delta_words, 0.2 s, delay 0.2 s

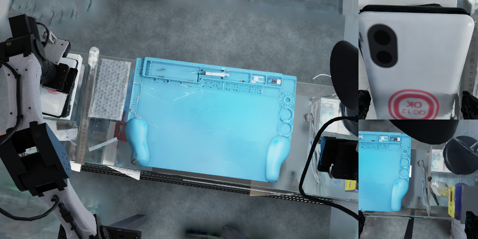R 327 819 99, 5 88 48, 99 0 -10, 94. L -322 1077 298, 2 100 2, 97 -1 -25, 87. Camera 1142, 0 98 18, 100 0 0

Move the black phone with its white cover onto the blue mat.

L left 1 up 2 away 2 tipaway 1 close 1
